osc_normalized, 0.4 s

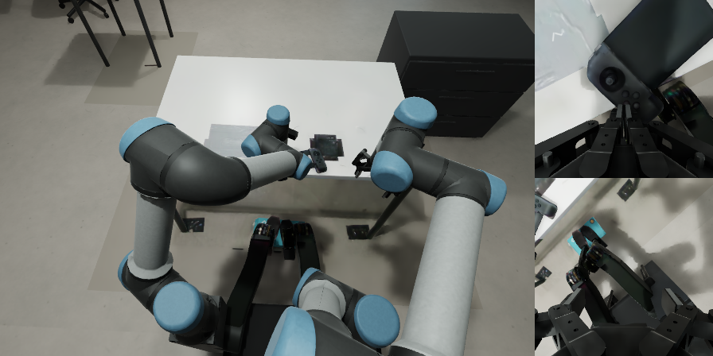R 338 -250 316, 2 1 -100, -66 -75 -2, 85. L 570 23 53, 0 0 -100, -46 -89 0, 1. Camera -115 18 1030, 54 3 -84, 6 -100 0

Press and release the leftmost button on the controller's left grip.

[0.000, 0.000, 0.000, 0.000, 0.000, 0.000, -1.00, 0.001, -0.001, 0.008, 0.000, 0.000, 0.000, 1.00]
